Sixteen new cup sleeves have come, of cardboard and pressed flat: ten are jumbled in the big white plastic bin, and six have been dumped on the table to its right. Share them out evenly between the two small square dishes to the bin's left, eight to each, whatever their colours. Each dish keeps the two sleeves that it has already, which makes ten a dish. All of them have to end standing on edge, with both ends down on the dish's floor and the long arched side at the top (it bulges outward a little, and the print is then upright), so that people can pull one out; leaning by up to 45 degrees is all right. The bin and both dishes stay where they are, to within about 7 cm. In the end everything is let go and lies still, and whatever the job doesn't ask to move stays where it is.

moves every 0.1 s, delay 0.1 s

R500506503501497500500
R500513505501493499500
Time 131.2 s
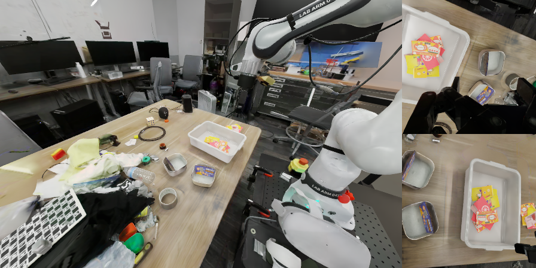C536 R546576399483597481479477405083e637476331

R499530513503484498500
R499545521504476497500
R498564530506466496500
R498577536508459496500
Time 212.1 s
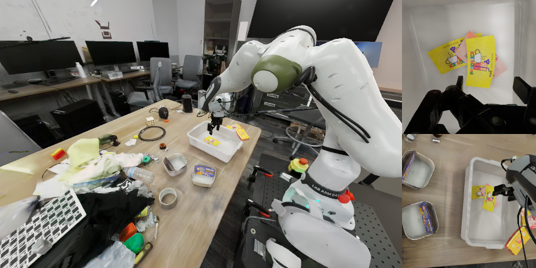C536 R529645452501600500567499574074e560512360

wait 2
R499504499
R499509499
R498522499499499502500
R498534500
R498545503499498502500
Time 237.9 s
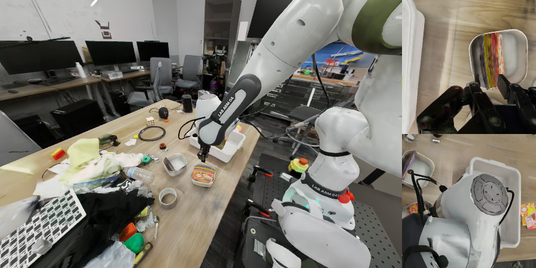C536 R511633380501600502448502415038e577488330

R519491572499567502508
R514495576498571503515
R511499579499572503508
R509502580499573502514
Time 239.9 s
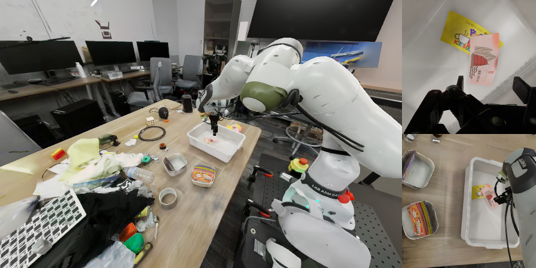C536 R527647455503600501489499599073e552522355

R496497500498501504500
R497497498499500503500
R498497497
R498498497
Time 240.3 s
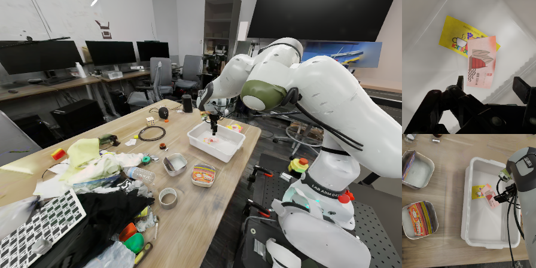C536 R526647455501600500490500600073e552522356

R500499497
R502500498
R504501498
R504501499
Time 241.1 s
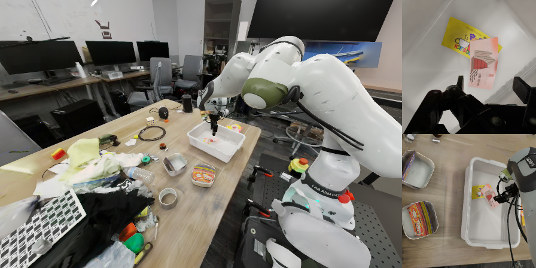C536 R526646454500600499489501599073e553521356

hold
R499504501
R500509500
R500521500500501500500
R501532501
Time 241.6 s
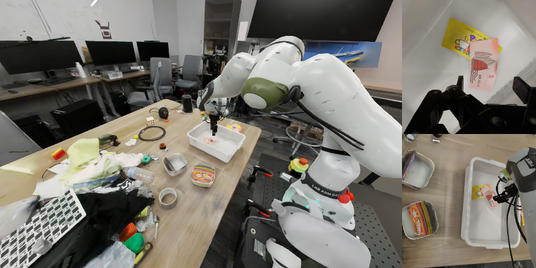C536 R525648453499600499490501599073e553522356

R502542504
R503549507
R502545509501501498500
R500539511
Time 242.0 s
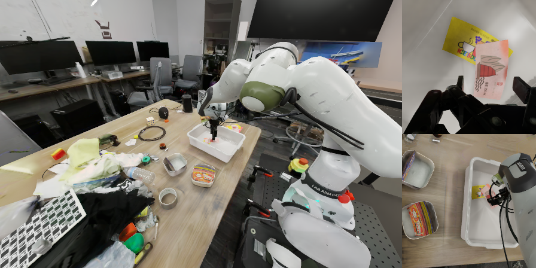C536 R527658452498600499491501600073e552525358

R498527512
R497519512
R497512512
R497509511
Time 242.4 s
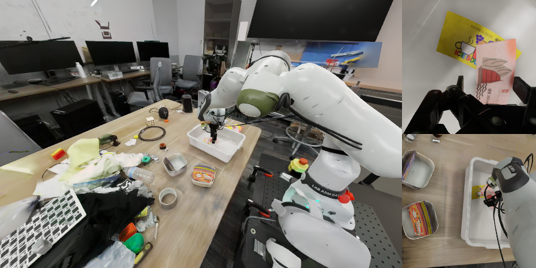C536 R527663452499600499491501600073e550530359

R498508510
R498508509
R499508507
R500507505
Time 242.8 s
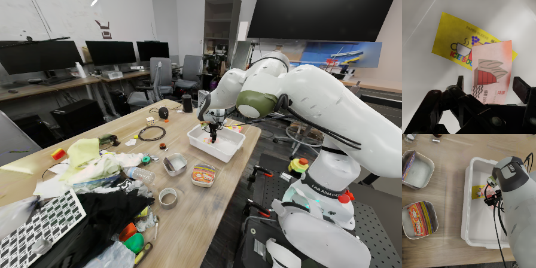C536 R526665454499600500491500600073e550532360

R500504502
hold
R499499499
R499497498
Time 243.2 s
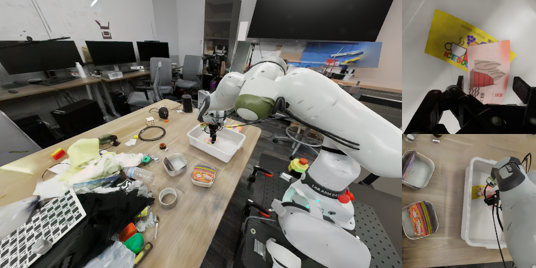C536 R526666455500600500490500600073e550533361

R500497498
R501498497
R501498498
R501497498
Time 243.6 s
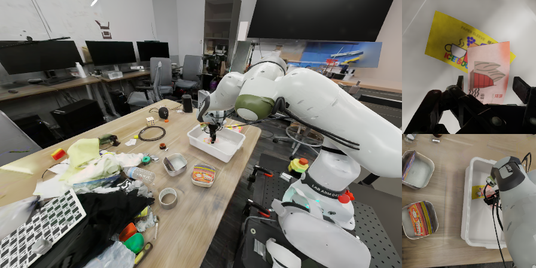C536 R526666455500600500491500600073e550533361

R501497499
R501497499
R501497499
R500498499
R500498499
R500498499
R501499499
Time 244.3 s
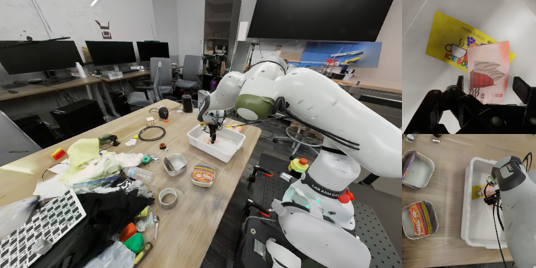C536 R526665455499600500491500600073e550533361

R501500499
R502500499
R502500499
R502500498500500499493
R502500498500500499493
R502500498500500500485
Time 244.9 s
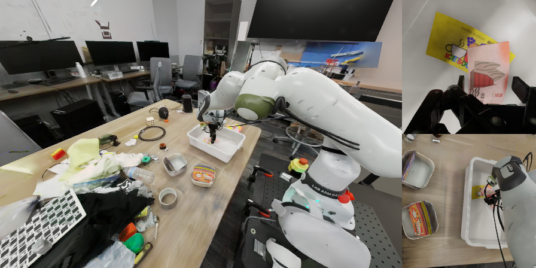C536 R526665455500600500491500600066e550533361

R501500498500500500490
R501499499500500500482
R501500498500499500488
R500497499500499500488
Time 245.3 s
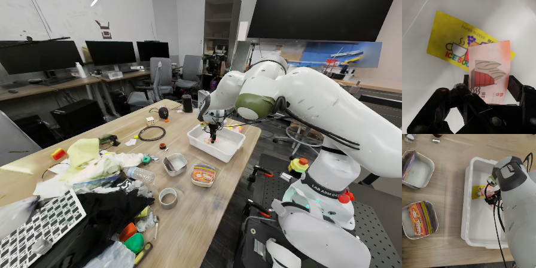C536 R526665454500600499492501600058e550532361

R499493499500499500488
R500479500500493500490
R502465501500487500490
R504443500500474500490
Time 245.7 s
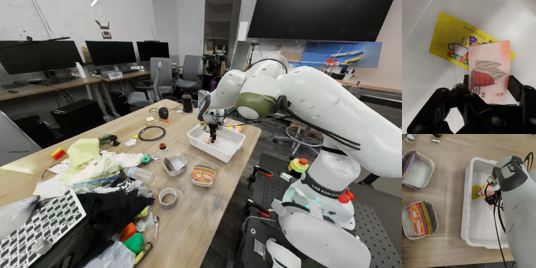C536 R526662455500600500487500599058e551529359

R506427498500463500490
R517423494499453501490
R527426489499447501490
R547446482498444501490
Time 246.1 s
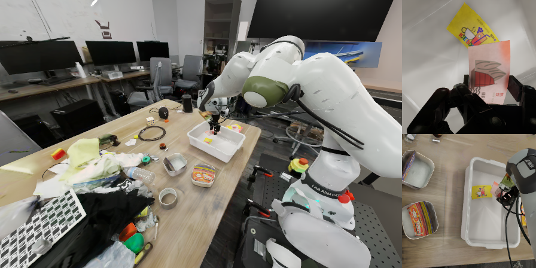C536 R529641456501600501448500585058e556516356

R563463477498442501490
R578482474499441501490
R586492474500441501490
R585499475500443502490e556454507
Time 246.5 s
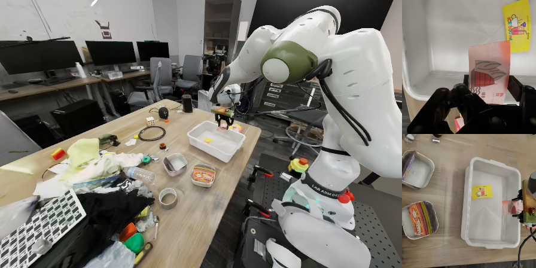C536 R554633449503600499407503536058e569500356

R581501478501446503490e557459510
R562505484501455504490
R546508489502464504490
R524511496503476503490
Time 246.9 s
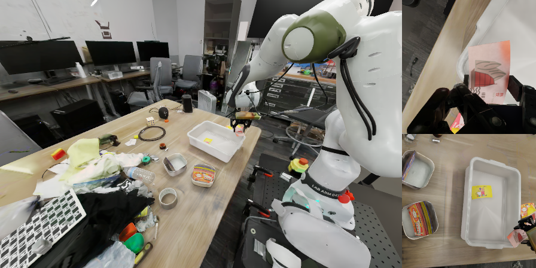C536 R574636442501600497400501497058e578493358

R510513503503485502490
R501511508504492501490
R498508512504496501490
R499505514504498500490
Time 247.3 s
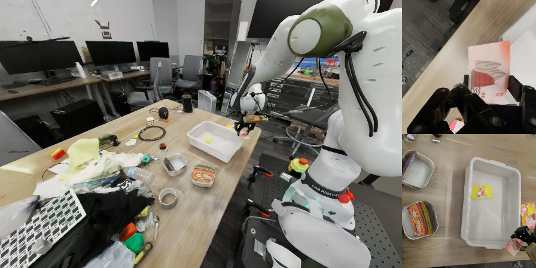C536 R577640439500600497401500485058e582491360

R501503514504498500490
R502503515504499500490
R502503515504499500490
R502503515504499500490
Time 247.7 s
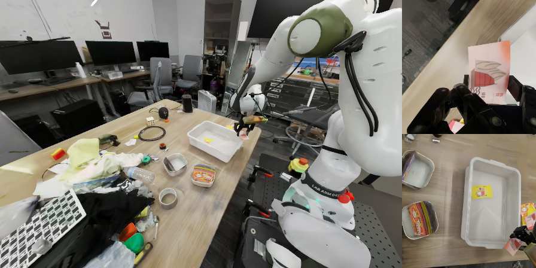C536 R576640440500600498401499485058e582492360

R502503513503499499490
R501502510
R499501508
R498501505
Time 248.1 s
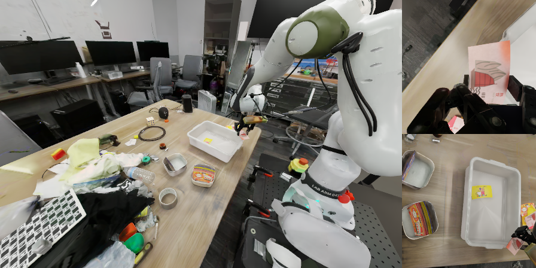C536 R577640442500600500401500484058e581492361

R499500503
hold
hold
hold
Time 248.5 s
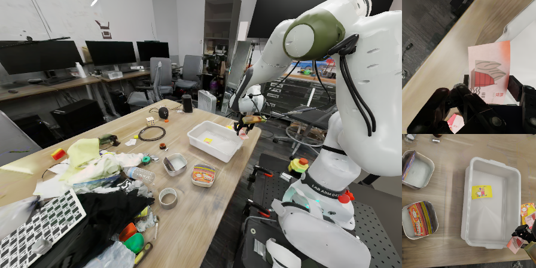C536 R577641443501600500401501484058e580493361

hold
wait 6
R500499499500500501516
R500499499500500501516
R499494499500500501516
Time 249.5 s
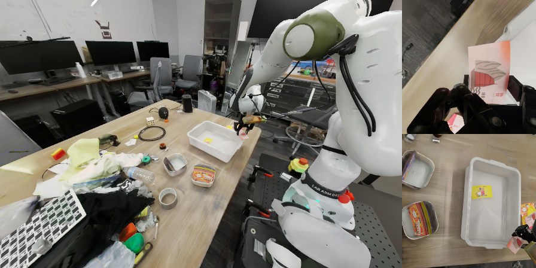C536 R577641443501600500401501484071e580493361

R498490498500500501507
R488483499500502501500
R478477498499505500500
R456477498499509500500
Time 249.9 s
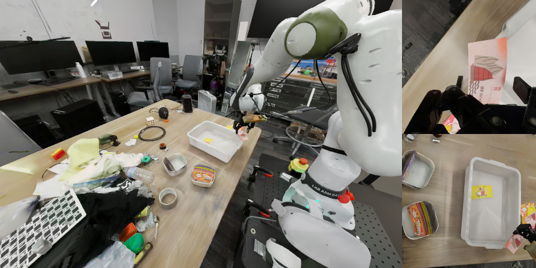C536 R574637444499600500401499487074e580492359

R438479500499513499500
R422486502499517498500
R415492504500520497500
R415501507500521496500
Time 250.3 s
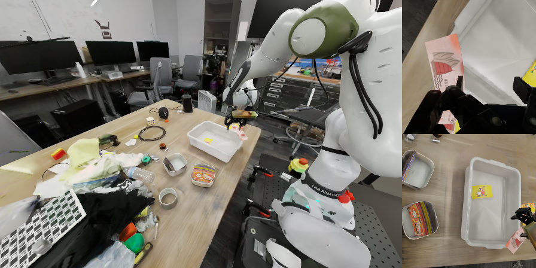C536 R550630443496600499400496503074e576493355

R416509509500522495500
R423524510500522495500
R429535511500522495500
R443546511500519495500
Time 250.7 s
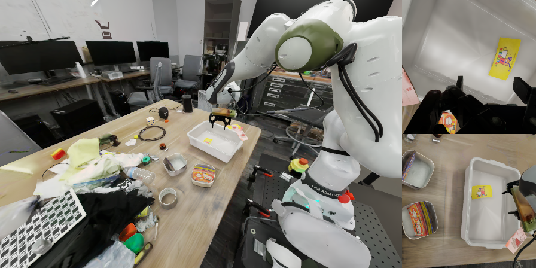C536 R528632444496600500402496521074e567501353

R454552510500517495500
R468547510500513496500
R478538509500511497500
R488524508500507498500
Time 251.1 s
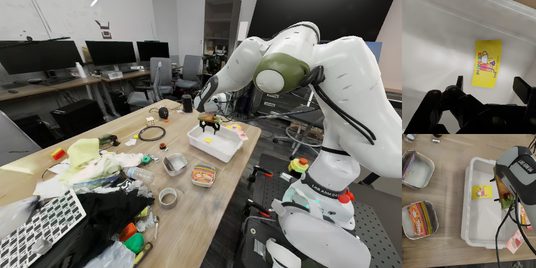C536 R517644445499600500406499533074e558512355

R492513506499505499500
R495507503499504499500
R496504501499503500500
R496504499
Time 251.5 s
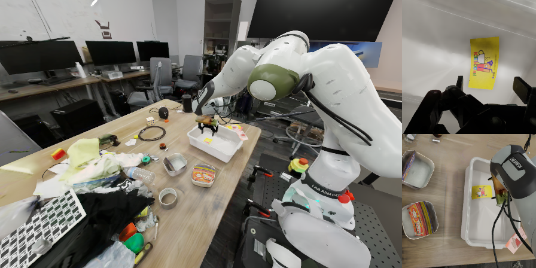C536 R516646447500600501407499536074e556516356

R497505498
R497505499
R498504500
R499503501
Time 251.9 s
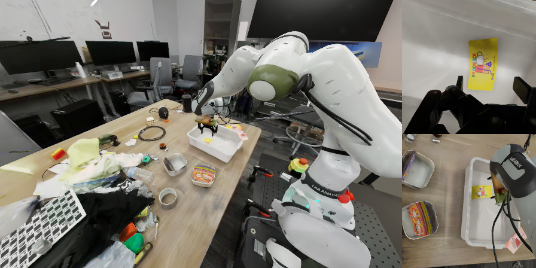C536 R515647446500600500407500537074e555516356

hold
hold
hold
hold
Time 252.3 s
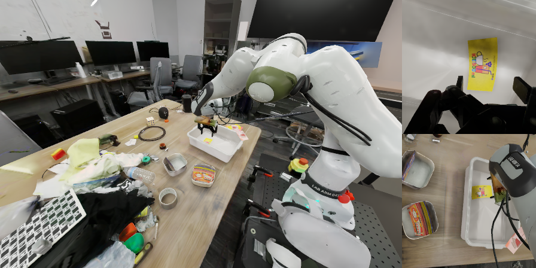C536 R515648447500600500407500537074e555518357

hold
R500503499
R500508499
R500519499
R501530501500500499500
R500539503
R500544505
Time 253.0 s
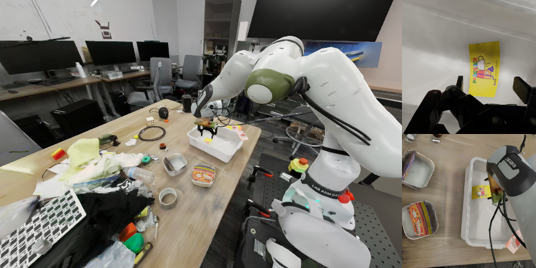C536 R515654445501600498408501538074e554521358

R499539507
R499532508502499499500
R498520508
R497511508503498500500
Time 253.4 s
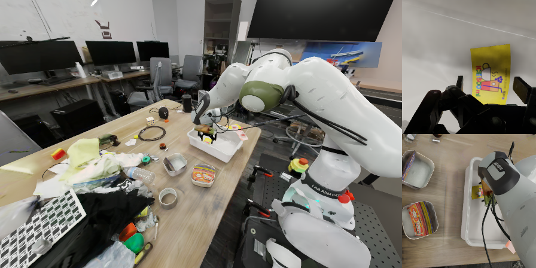C536 R516665445502600497408503539074e552527360

R497505507503499501500
R497501505
R498500505
R499500505
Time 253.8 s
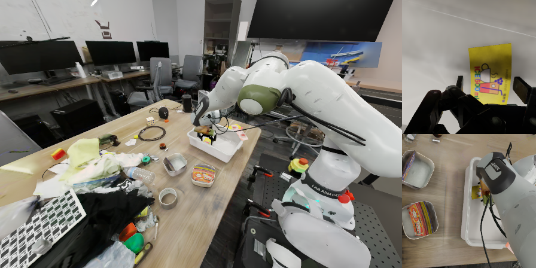C536 R515666445502600497408503539074e551529361

R499500505
R500500503
hold
hold
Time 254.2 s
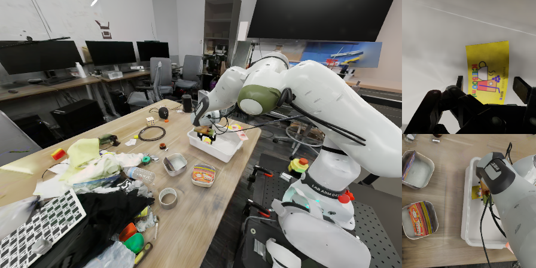C536 R515666447501600499408502539074e551529361

hold
hold
hold
hold
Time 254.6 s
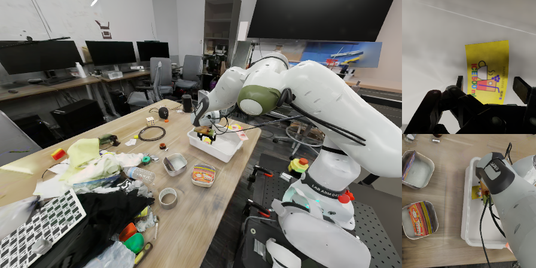C536 R515666447501600500408501538074e551530361

hold
hold
hold
hold
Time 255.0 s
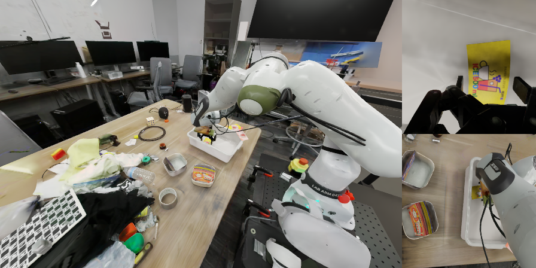C536 R515666447502600500407502538074e551529361

hold
R500499499499500500492
R500499499499500500492
R500500498499500500485
R502501498499500499490
R502502497499500499482
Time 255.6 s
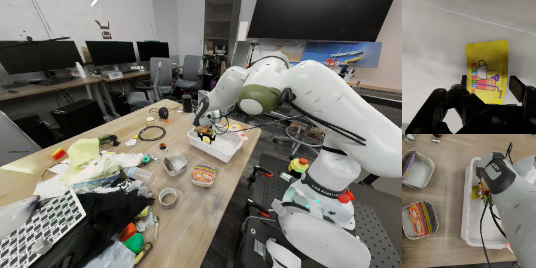C536 R514665447501600500407501538058e551529361

R503503497499500499487
R503499497499500499488
R503496497499500499488
R507481497499497499490
R511467497499495499490
